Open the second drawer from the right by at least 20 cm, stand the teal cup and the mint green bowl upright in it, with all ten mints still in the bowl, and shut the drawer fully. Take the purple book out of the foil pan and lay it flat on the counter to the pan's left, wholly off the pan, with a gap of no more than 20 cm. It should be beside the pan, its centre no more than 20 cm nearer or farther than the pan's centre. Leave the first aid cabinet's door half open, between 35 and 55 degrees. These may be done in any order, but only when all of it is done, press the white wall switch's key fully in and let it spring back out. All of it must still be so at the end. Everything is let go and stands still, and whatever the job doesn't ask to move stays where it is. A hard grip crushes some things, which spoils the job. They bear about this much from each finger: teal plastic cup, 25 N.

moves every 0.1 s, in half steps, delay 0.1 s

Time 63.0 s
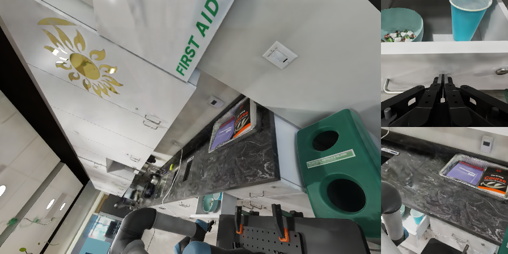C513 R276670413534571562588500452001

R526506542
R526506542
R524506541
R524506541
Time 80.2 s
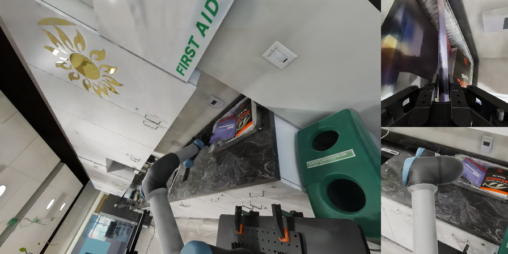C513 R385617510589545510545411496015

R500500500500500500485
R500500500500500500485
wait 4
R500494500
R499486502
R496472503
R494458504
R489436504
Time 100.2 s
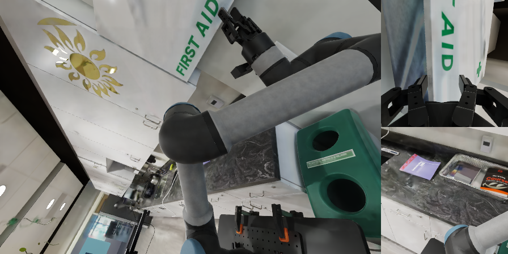C513 R533513386533418548455442432050

R481478484501510498500
R475484479501512498500
R471486472499512497500
R467488468499514497500
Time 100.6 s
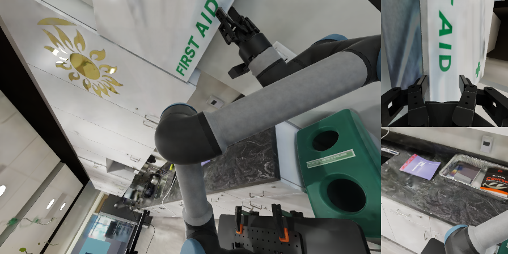C513 R531512385535418546453442434050

R470498474499512497500
R473510478501510498500
R480510486501508498500
R494510499
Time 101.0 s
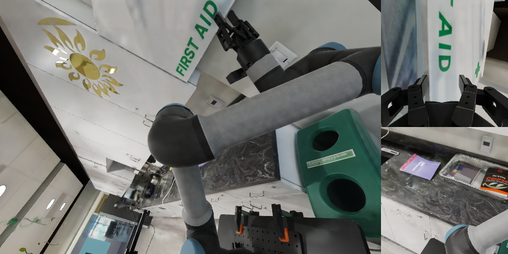C513 R529514382536418545450442436050

R505508512501502498500
R509504518
R517500524501498498500
R520496528500496500500
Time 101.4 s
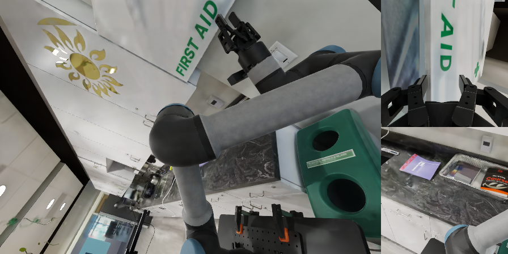C513 R529514383536418544449443436050

R517480524
R513466520
R500466504500502500500
R487472489500508500500
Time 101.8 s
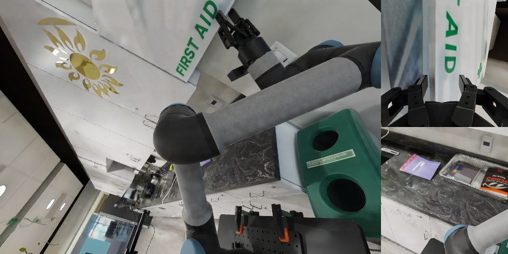C513 R531513385536418545449443435050

R478478478498512499500
R469482472498514499500
R465486467499516497500
R464488464501516498500
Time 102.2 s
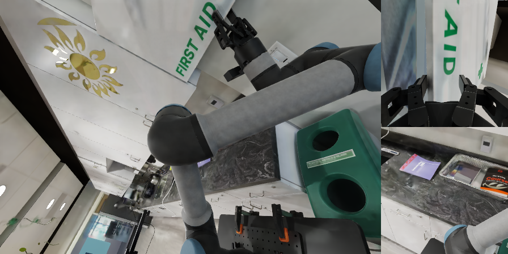C513 R529511383538418543447442438050

R462490464501518498500
R460492463501518498500
R460492464501518498500
R460492464501518498500
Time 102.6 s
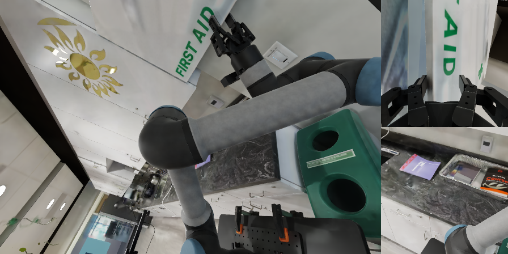C513 R525511379541418540442443442050

R459492466501518498500
R459492466501516498500
R456492467501516498500
R456492467499516497500
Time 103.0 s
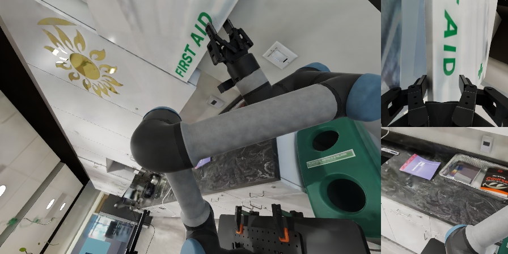C513 R521511375544418537438443446050

R456492467499518497500
R455492469498518499500
R455492469500518500500
R454492471500518500500
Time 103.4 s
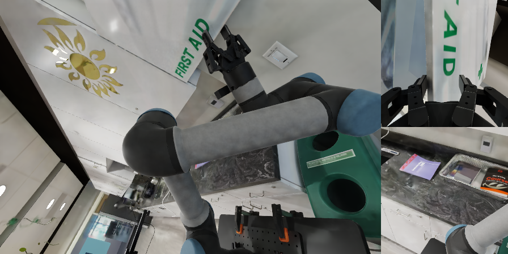C513 R516511371546418534435443450050

R454494471501518498500
R454494471501518498500
R453494473501518498500
R452494474501518498500
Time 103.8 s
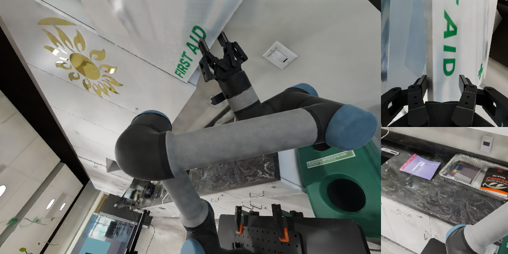C513 R511511368548418530431443455050

R452494474501518498500
R452494474501518498500
R452494476499516497500
R451494478499516497500
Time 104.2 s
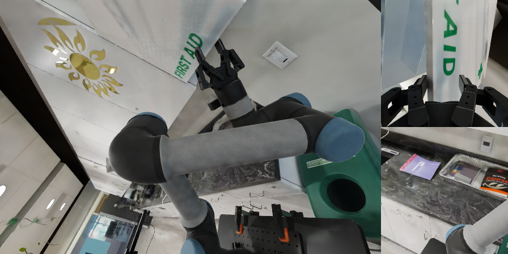C513 R505511364550418526428443461050

R450494480498516499500
R450494480500518500500
R450494480500518500500
R449494482501518498500
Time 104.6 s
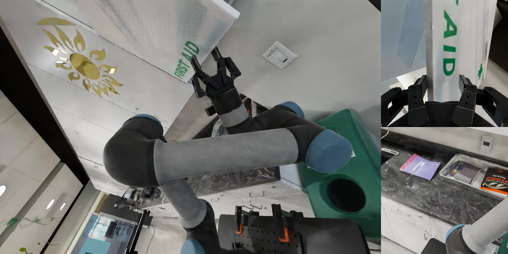C513 R500511362552418523425443466050

R449494482501518498500
R448494483501516498500
R448494483501516498500
R447494485501516498500
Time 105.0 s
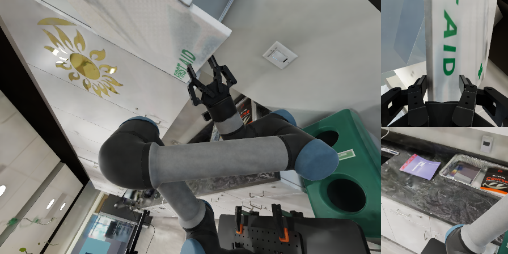C513 R495511360553418519423443471050

R447494485501518498500
R446494487500518500500
R446496487498518499500
R445496489498518499500
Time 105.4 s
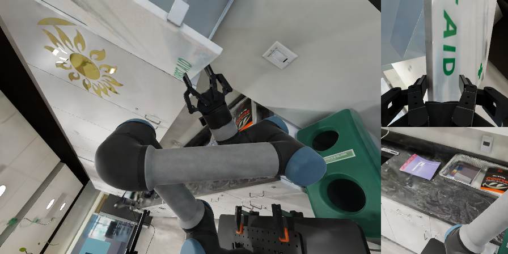C513 R489511358555418515421443477050

R447496490499516497500
R447496490501516498500
R459494493501512498500
R465502494501508498500
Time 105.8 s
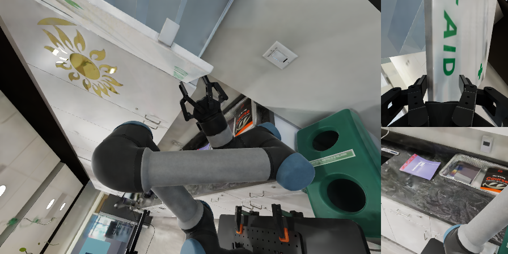C513 R483511357555418511419443482050

R470510497
R473516496
R475518497
R479520498
